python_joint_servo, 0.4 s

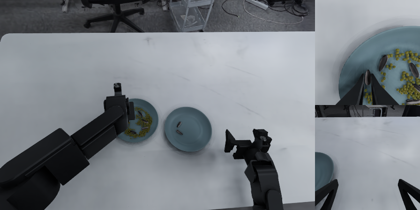R joints 7 12 -8 -105 -14 3 32, 425 -303 72, 92 -3 -38, -3 -100 0, 99. L joints 53 -19 -72 71 66 52 -68, 528 128 18, 18 1 -98, 6 -100 0, 11. Camera 203 55 755, 45 -8 -89, -7 -100 6
right.servo_j([0.122, 0.208, -0.146, -1.831, -0.239, 0.055, 0.555])
right.gripper.move(0.099)
left.servo_j([0.922, -0.334, -1.259, 1.247, 1.147, 0.910, -1.178])
left.gripper.move(0.011)

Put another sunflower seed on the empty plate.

left.servo_j([0.942, -0.345, -1.263, 1.278, 1.141, 0.931, -1.210])
left.gripper.move(0.006)
